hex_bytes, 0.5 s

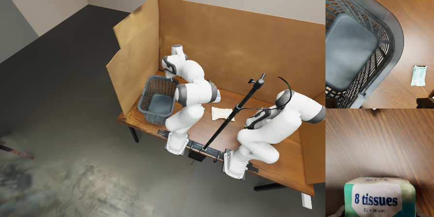R 794 1229 589, 1 100 -1, 76 0 65, 40. L 120 921 905, 7 98 -17, 92 0 39, 77. Camera 1300, 0 84 54, 100 0 0

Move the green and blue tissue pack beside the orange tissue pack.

7F57F89707FE7FA7F886D800800800800800800000
